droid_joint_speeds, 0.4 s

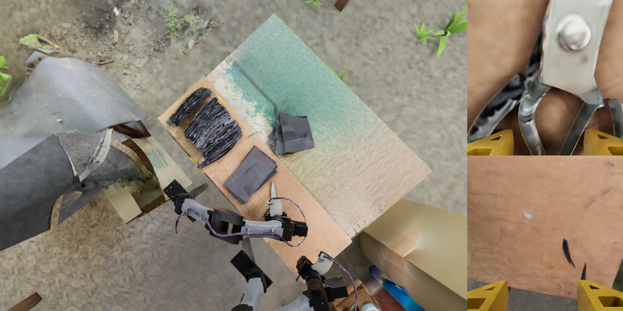R joints -28 73 60 -65 -9 -37, 228 -323 152, 25 4 -97, 17 -99 0, 41. L joints -54 131 101 -61 0 -108, 252 -120 25, 0 1 -100, 81 -59 -1, 41. Camera 273 180 1212, 4 3 -100, 72 -70 0

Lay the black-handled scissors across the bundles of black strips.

[0.00, 0.00, 0.00, 0.00, 0.00, 0.00, 0.57, 0.00, 0.01, 0.01, -0.01, 0.00, 0.00, 0.57]
